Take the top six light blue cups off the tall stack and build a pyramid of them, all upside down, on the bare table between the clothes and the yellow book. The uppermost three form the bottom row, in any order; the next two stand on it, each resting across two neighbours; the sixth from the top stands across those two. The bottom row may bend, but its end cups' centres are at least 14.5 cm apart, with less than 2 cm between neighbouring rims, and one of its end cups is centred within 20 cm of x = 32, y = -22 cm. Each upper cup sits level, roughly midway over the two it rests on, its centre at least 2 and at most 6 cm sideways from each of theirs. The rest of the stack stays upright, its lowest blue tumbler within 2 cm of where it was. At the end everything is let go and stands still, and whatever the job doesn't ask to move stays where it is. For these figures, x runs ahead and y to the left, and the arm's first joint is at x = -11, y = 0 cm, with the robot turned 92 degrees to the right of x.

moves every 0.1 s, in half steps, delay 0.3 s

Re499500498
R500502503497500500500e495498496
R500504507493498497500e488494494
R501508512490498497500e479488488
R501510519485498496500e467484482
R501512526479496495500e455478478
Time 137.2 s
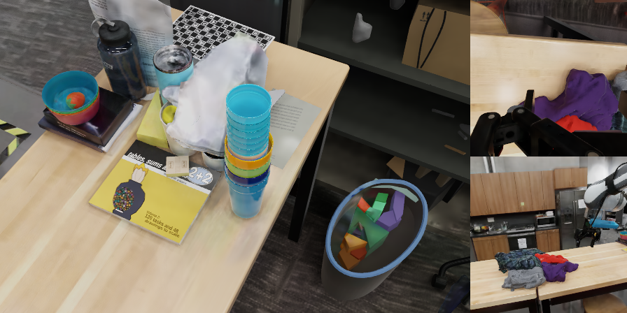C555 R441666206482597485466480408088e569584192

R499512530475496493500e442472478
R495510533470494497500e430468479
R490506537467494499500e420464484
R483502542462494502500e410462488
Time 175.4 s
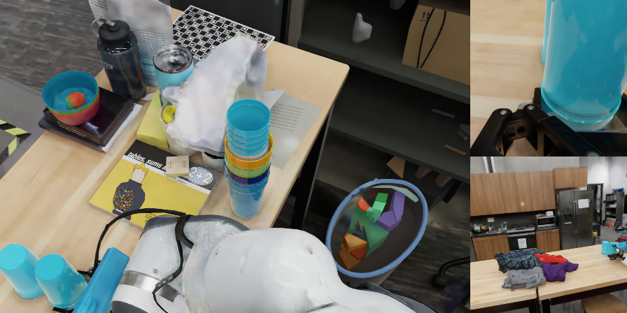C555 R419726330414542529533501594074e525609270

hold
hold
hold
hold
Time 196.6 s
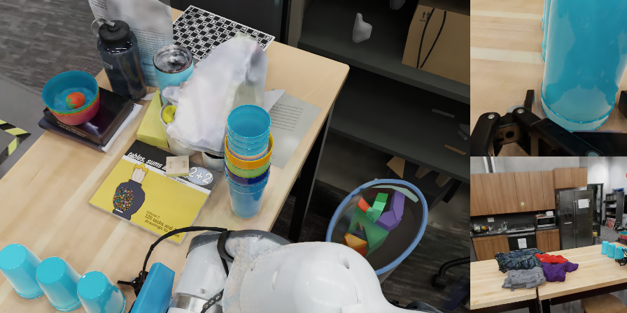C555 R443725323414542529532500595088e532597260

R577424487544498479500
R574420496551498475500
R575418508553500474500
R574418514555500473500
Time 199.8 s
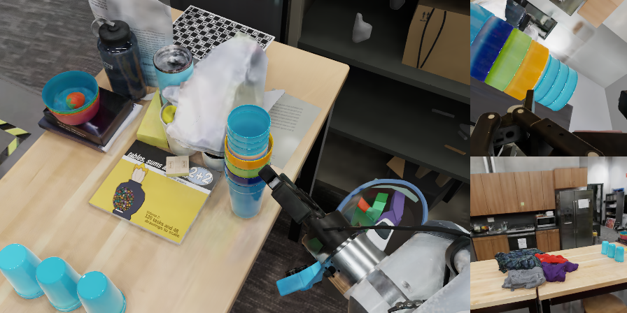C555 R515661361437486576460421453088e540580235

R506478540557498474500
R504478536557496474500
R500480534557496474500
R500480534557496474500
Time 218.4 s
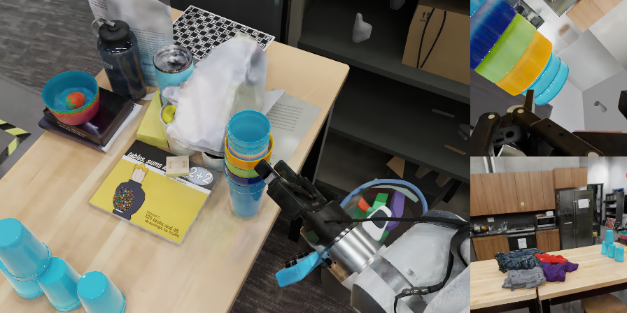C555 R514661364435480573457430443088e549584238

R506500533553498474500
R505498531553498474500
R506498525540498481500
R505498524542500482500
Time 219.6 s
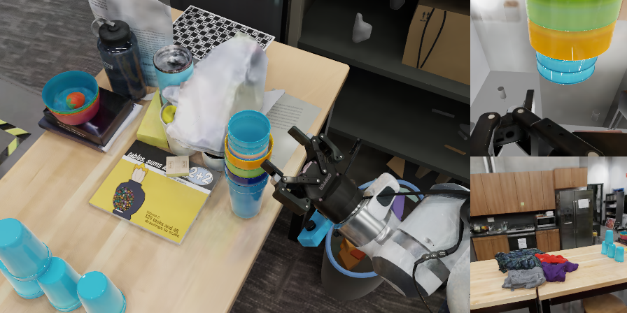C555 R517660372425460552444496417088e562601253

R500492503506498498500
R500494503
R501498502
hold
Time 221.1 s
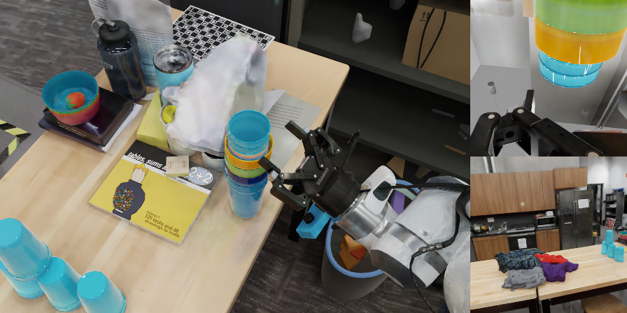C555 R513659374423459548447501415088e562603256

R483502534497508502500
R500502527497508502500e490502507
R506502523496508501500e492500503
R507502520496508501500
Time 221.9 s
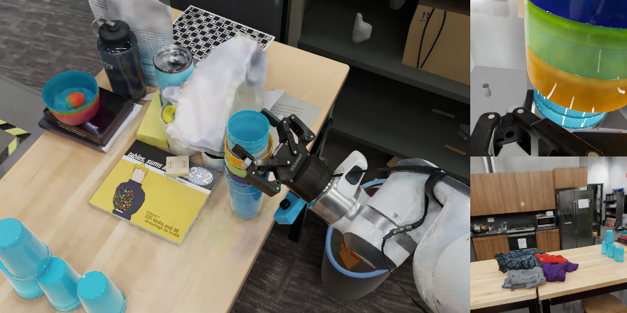C555 R505658380423459548446501416088e559605260

R500500503497502500465
R502498499499500498465
R503498498500500500467
R502498496500500500478
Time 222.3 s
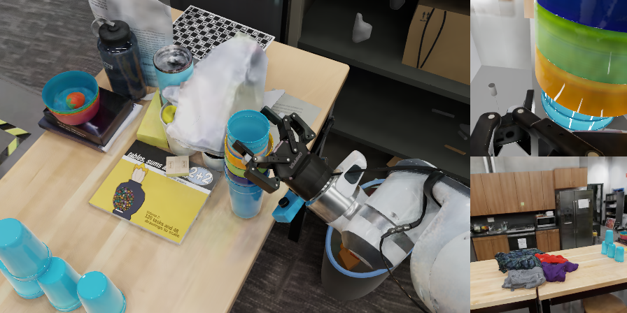C555 R505659381424459550445500417085e559605260

R502498496500500500478
R502498496500500500478
R502476496
R502454496
R502414496
R500384493
R497366490
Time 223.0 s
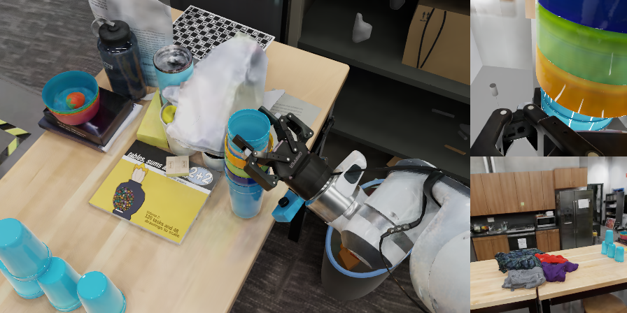C555 R505658382424459551444500417074e558604259

R498364487
R498394484493498497490e458432444
R497422482492498499490e465446454
R497462482493500500490
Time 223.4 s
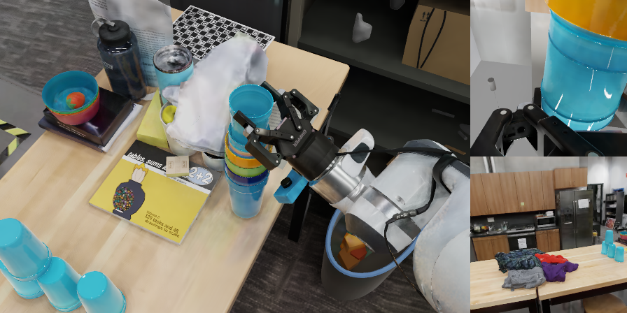C555 R505637383424457550444502417074e554596254

R499488486493500500490
R501504487493500500490
R502508489494498502490
R501506492
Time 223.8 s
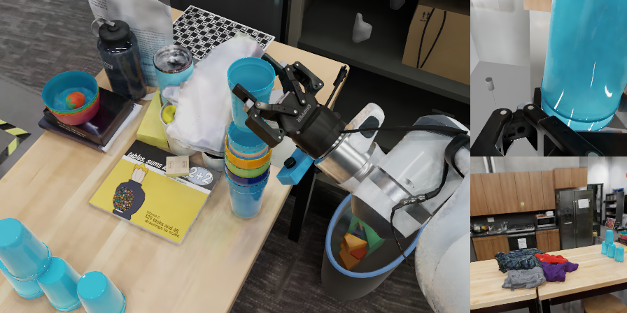C555 R505629382424458550444502417074e551591250

R501502492
R501500492
R500498493
R501496494
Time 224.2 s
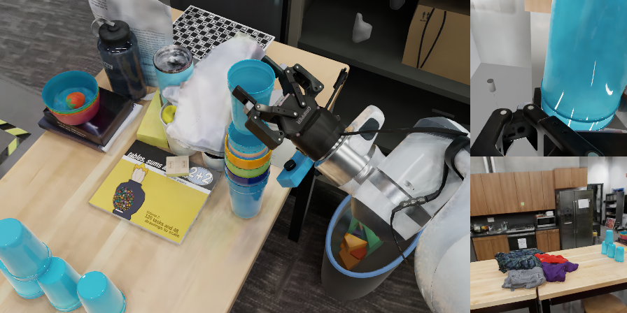C555 R505630382424459550445500417074e550591249

R502496496
R503498498
hold
hold
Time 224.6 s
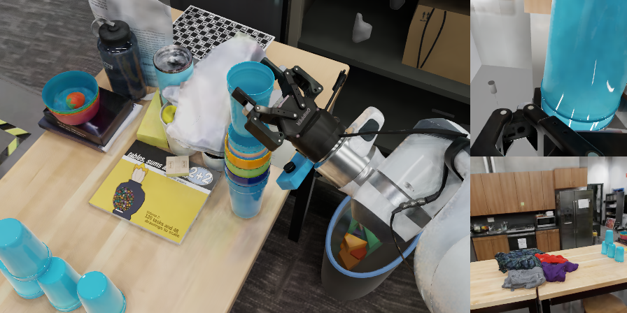C555 R505630381424459550445499417074e550590249

hold
hold
hold
R486496488486500508490
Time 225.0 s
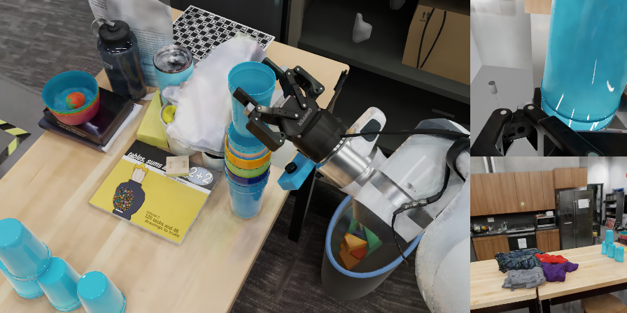C555 R505630381424459551445499417074e549590248

R473494475472500515490
R454494459458500520490
R441498449450500519490
R435502441444502518490
R433506437444502518490
R435512436444502518490
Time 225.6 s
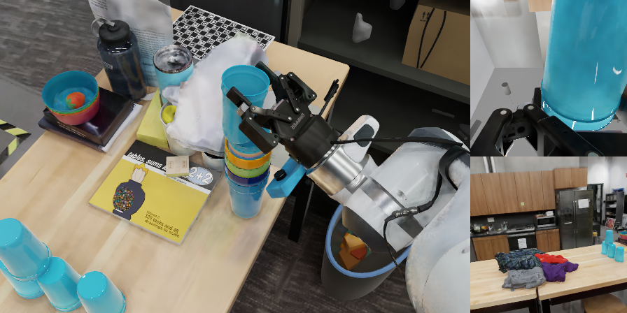C555 R499629377429460557448477418074e544585242

R436518435444502518490
R438522438444502518490
R438522441444500518490
R436522442445500520490
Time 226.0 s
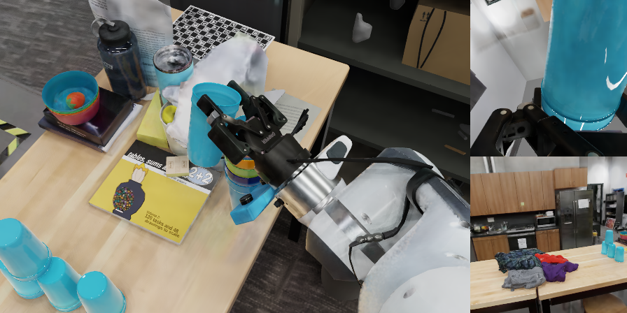C555 R489630369433468567453449428074e533578231

R433522445445500520490
R432524446446502521490
R433526447446502521490
R434528449446500521490
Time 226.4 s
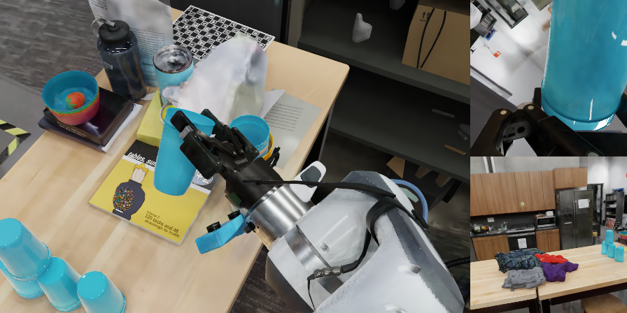C555 R481634362435478573459429442074e523574222

R435530451446500521490
R436530452448502523490
R436532455448502523490
R434536456446502524490
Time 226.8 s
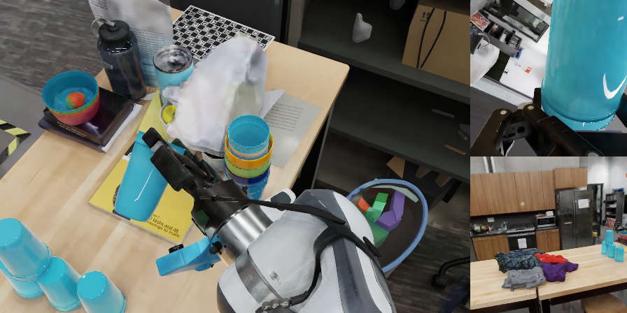C555 R471639355436491577469412464074e514573212

R434538459446500524490
R435540461447500526490
R436542462449502525490
R436546465449502525490
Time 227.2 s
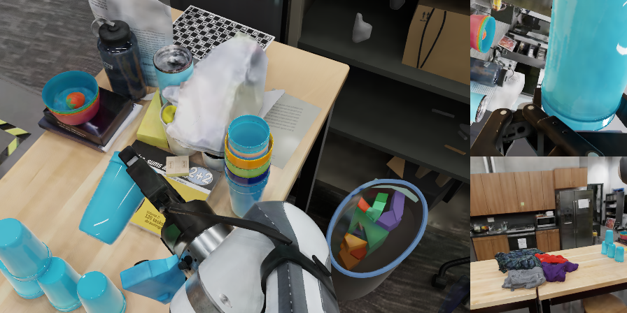C555 R462645348437504577481402490074e510573205

R435546468446502524490
R435548471446502524490
R434550473446500524490
R432554477446498524490
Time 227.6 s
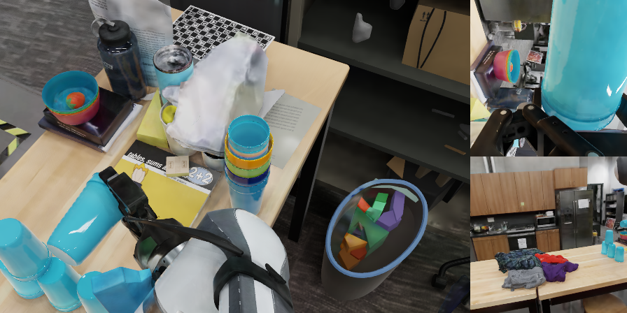C555 R453652341436516575494401516074e509573202

R433560482446498524490
R435566485446496524490
R435570485444496525490
R437574488443496524490
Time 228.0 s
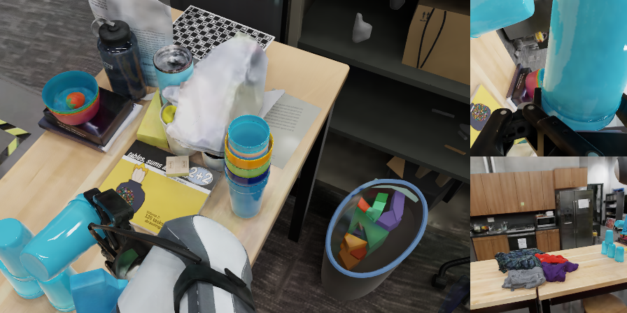C555 R445660335433527569509410543074e510573204

R437576488443496524490
R440578492445496522490
R443580492445496522490
R448582496443498524490
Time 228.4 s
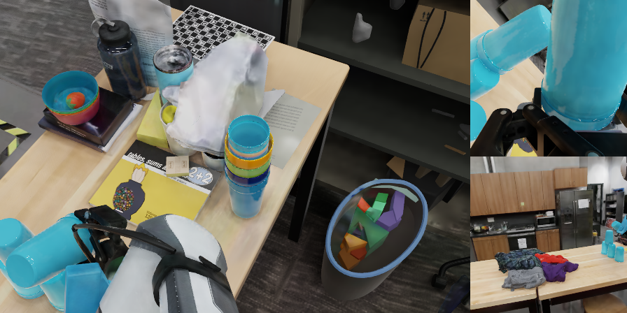C555 R438670330428535560519427565074e512574212

R450582496443498524490
R456578500444498525490
R461572504444496525490
R466562507444496525490
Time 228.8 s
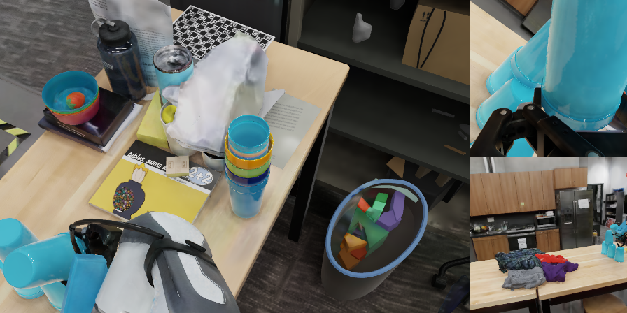C555 R434680327424540551527447581074e515575222

R471552511445498527490
R473542514447498528490
R475536513448498530490
R478530514464498521490e523534567
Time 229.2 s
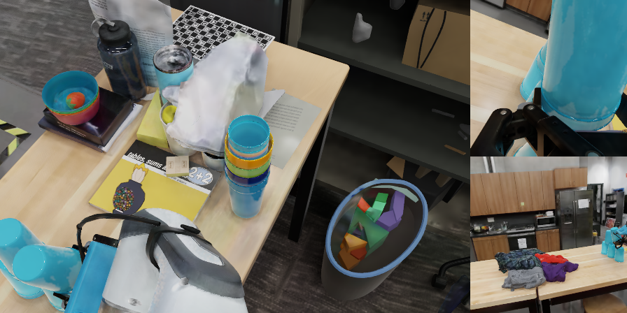C555 R431690325419544539531475592074e518578233

R479526515479496515490e515528556
R479522512490496510490
R480520510495496506490
R479516508498496504490
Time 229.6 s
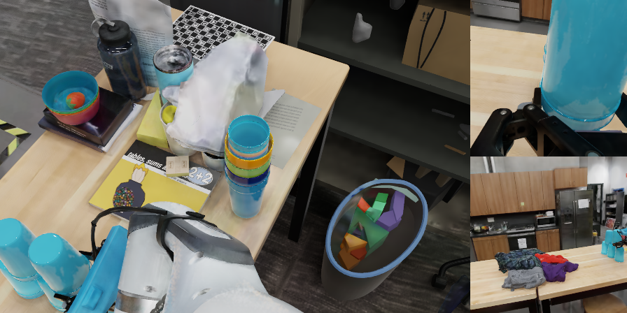C555 R430695326415542532534497594074e521581240

R480514510
R483516510
R484514512
R485516513
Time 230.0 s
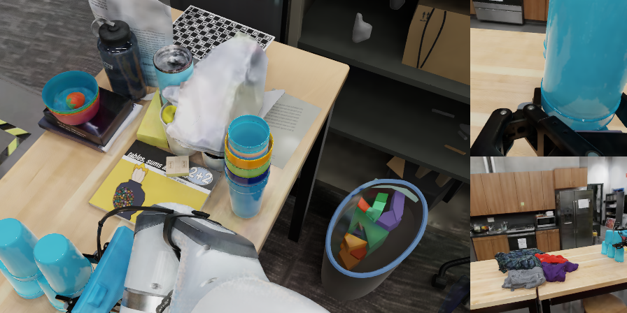C555 R430698326414542530534500594074e522583243

R485516513
R485514513
R484510512
R482506513
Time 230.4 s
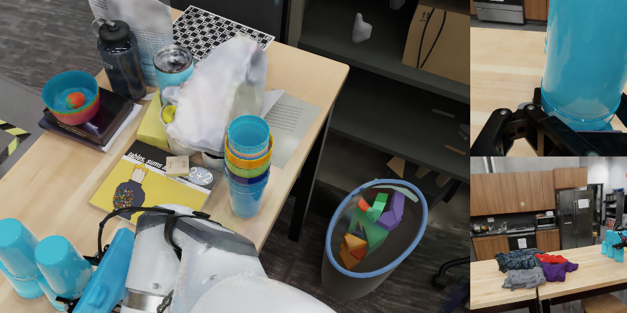C555 R430699325414542530534501594074e522584244

R482504513
R485504513
R485504513
R488506511
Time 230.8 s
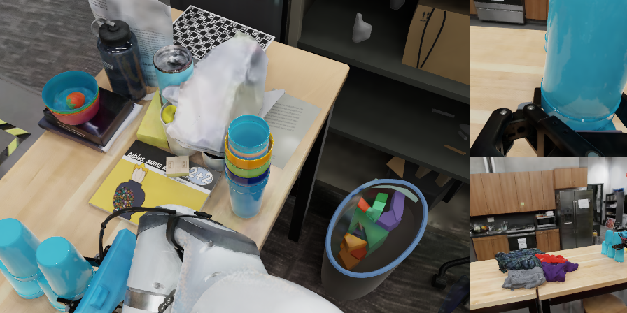C555 R430700325414542530533501594074e523584246

R490506507
R495504503
hold
hold
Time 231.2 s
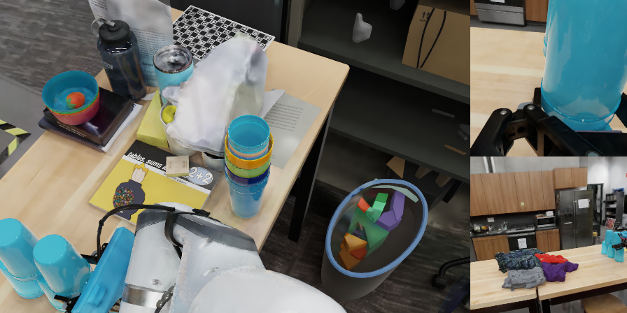C555 R428700327414541530532500595074e522585247

R502502496
R502502496
R502502496
R503502498
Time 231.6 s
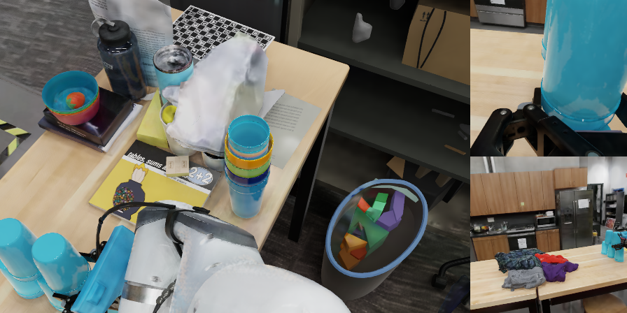C555 R427700327413540530532500595074e523586248

R503502498
R503502498
R503502498
R503502498
R503502498499500498514
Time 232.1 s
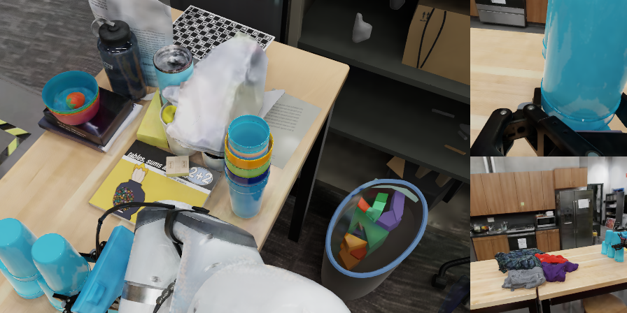C555 R427700327413540529532499595074e523586248

R503502498499500498514
R503502498497500500514
R502500499497500500507
R503488498
R506476498
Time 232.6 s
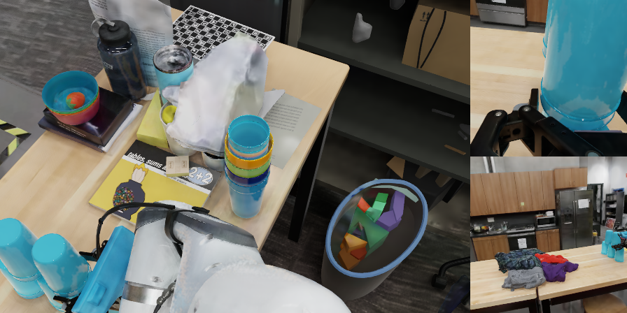C555 R428701327413541529532499595088e523586248

R526462491
R546450485
R562444477
R572440470
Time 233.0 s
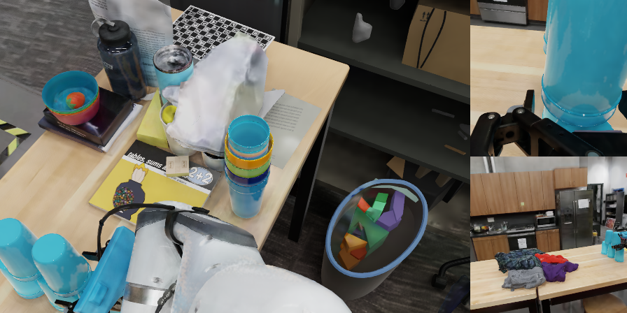C555 R429700327414542528531501595088e523584246

R577444467518500494500
R580448467532498487500
R580452474545496480500
R580452484552498477500
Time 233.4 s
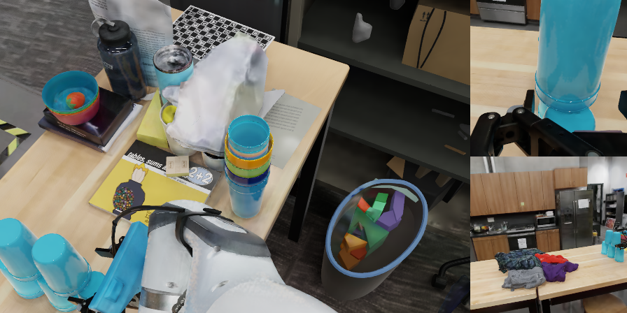C555 R438695326414542530532499595088e522580238

R580452499555498478500
R582452508558500478500
R582454515559500480500
R581456520559500480500
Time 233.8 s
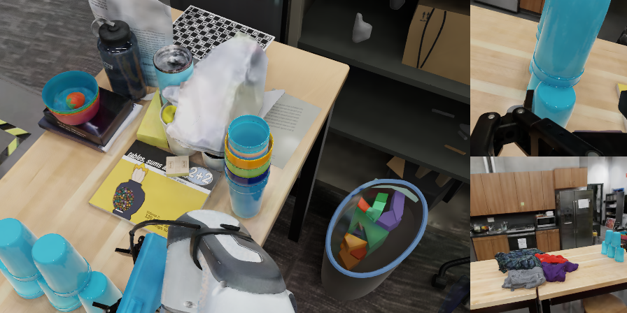C555 R450690324419546537527472592088e519575225

R579458524559498480500
R579458527559498480500
R575458530561498478500
R575458532561500478500
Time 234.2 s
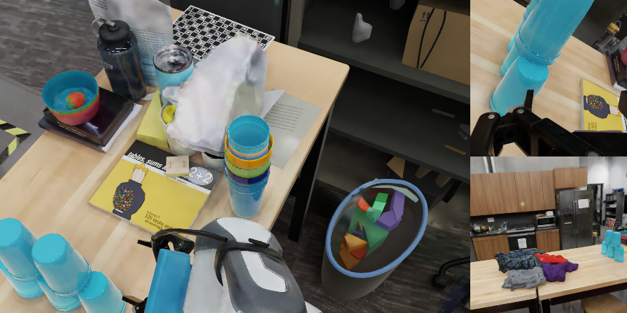C555 R461687327424544547522449583088e517574218

R573460534561500478500
R574460535560500477500
R574460538560500477500
R574460541560500477500
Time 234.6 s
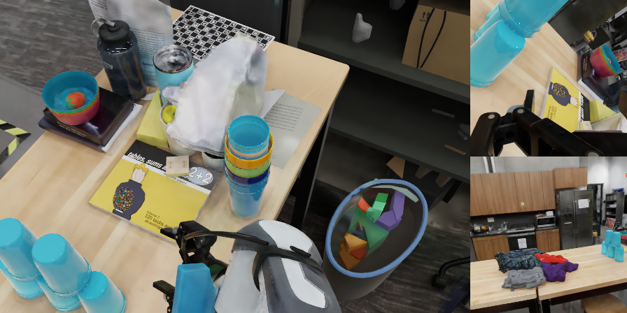C555 R471683332428539557512427567088e517573215

R572460542560500477500
R573462544560500477500
R571464545561500478500
R569468549561500478500
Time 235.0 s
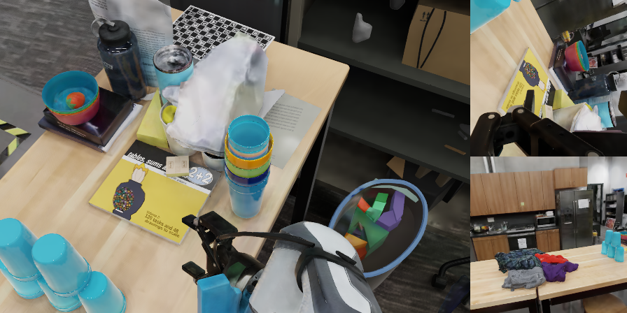C555 R482679337431532565501411545088e518573216

R570472553561502478500
R569472559561502478500
R569470566561502478500
R570468570561502478500
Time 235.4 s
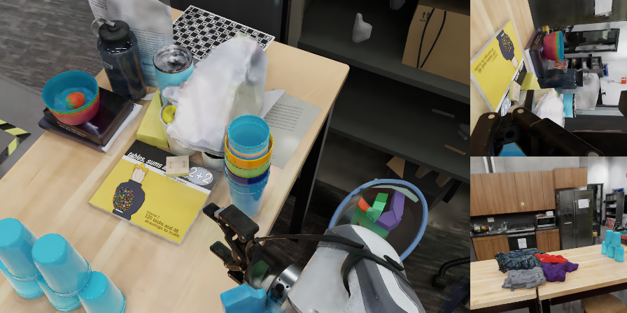C555 R492675342433522570488403520088e522573218

R569470571560502477500
R567472573561500476500
R563474571560498474500
R561474572560498474500
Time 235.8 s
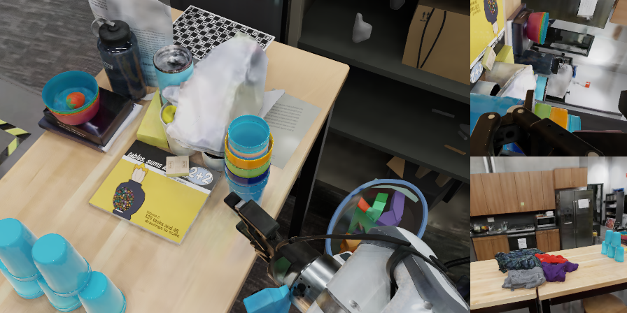C555 R501671349435511575477403493088e528575224

R556476571561498476500
R549478568561498476500
R542480561561498476500
R535482556561498476500
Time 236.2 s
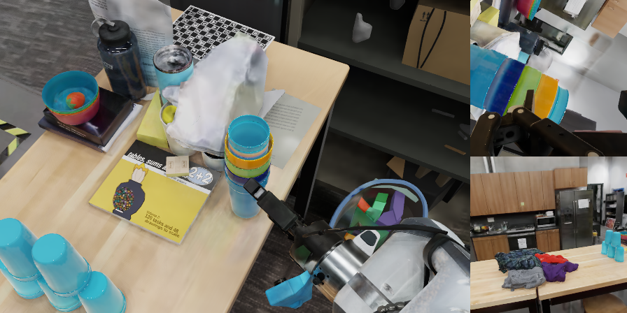C555 R510668357434499575465412468088e537578232

R529482551563498474500
R525482549563498474500
R520482542563498474500
R518484539563498474500
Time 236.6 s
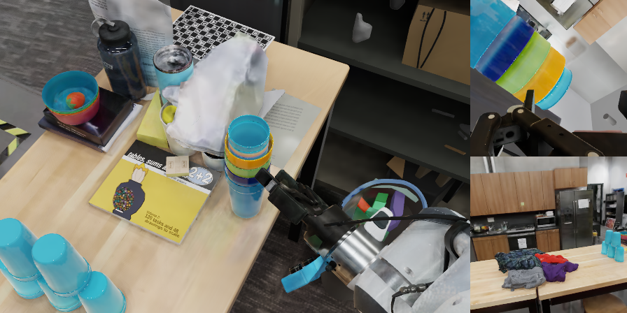C555 R514667364432487572454431444088e546584241

R516484536561498476500
R513484532561498476500e532550551
R510484527549500482500e522540541
R505486528549500482500
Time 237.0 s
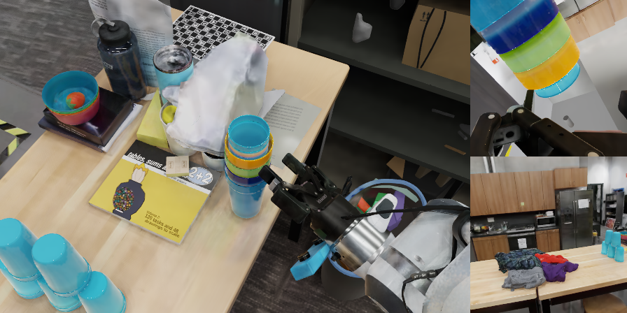C555 R516666368428479567449451429088e551589246

R501484526552498480500
R502484523560498477500
R505484524562498477500
R507486520550500484500
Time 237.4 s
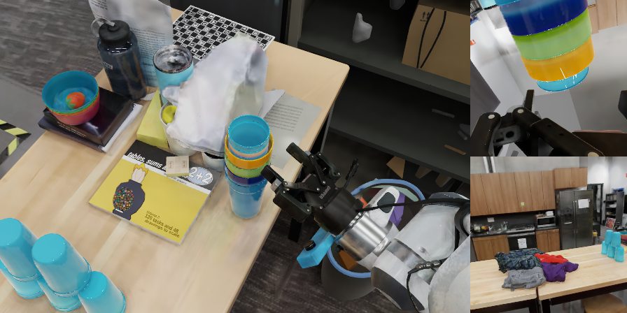C555 R516666371425473560445475420088e554595252

R506488515533500491500
R505486511522500496500
R505484506516500498500
R505480506516500498500
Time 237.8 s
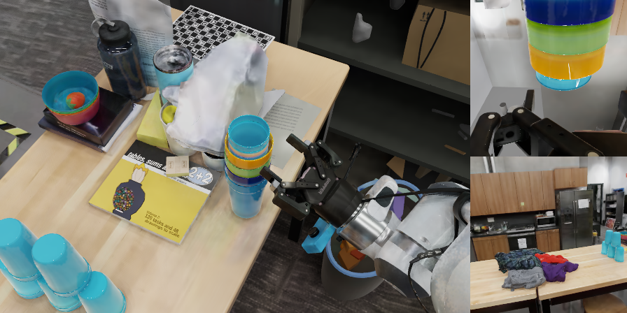C555 R516666372422469554445494417088e556599255

R506480505514502499500
R503486505512502499500
R502492503507500500500
hold
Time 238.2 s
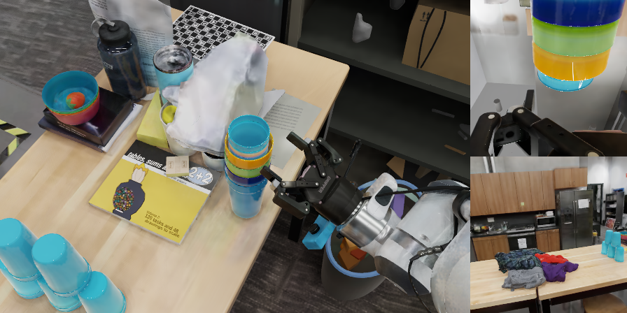C555 R517665373422467552445498417088e557600256

hold
hold
hold
hold
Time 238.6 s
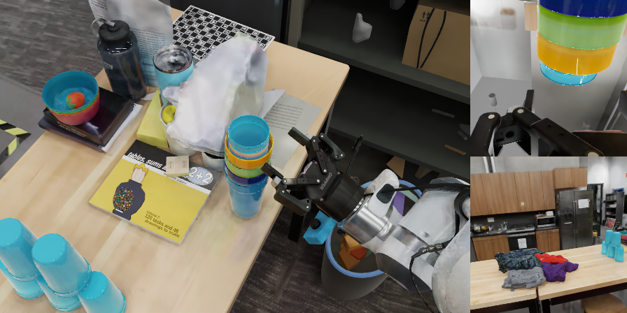C555 R517664373422465552445501417088e557601257

hold
R481494514
R459490529
R442490542
R431494555
R444498552496506501500
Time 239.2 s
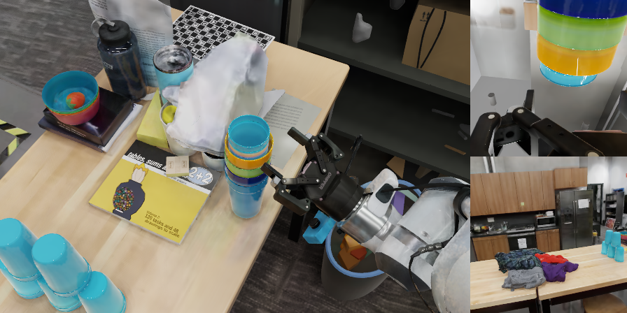C555 R514663374421465550446502416088e556601258

R461500548494508502500
R484502536495508503500
R500502527495510503500
R508502521495510503500
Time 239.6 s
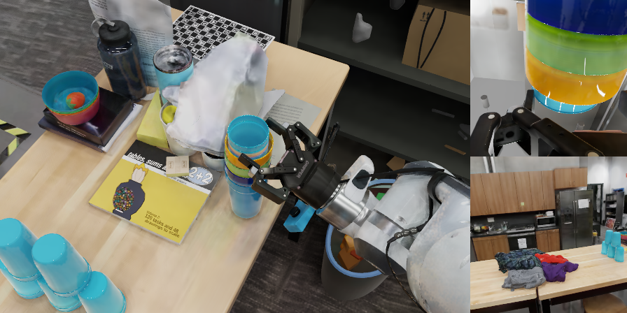C555 R505663378419466548448502415088e554602260

R507500520495508503500
R506500518494508502500
R506500518496508501500
R505498514497506502500
